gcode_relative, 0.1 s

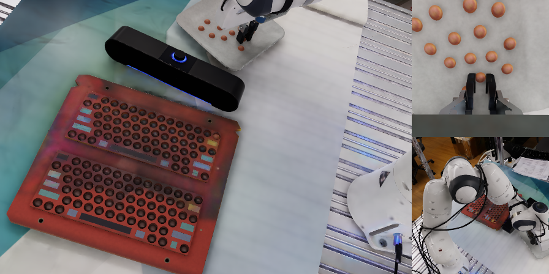R 391 -302 18, 0 0 -100, -64 -77 0, 15. Camera 385 415 733, 1 -50 -87, -93 -31 18

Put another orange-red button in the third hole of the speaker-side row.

G91 G1 X0.1 Y3.1 Z14.2 A0.1 B0.0 C-0.1 S10.1
